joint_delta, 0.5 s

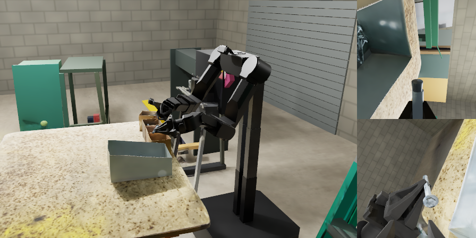R joints -38 -2 43 -79 -85 -11 20, 530 169 256, 54 84 -3, 41 -29 -87, 29. L joints 31 1 24 92 61 36 -57, 586 274 225, 91 -34 -24, 21 -11 97, 8. Camera 988 1687 817, -32 -88 -34, -94 34 0

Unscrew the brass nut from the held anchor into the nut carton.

R481471505591499563493501 L509500506509521511510492
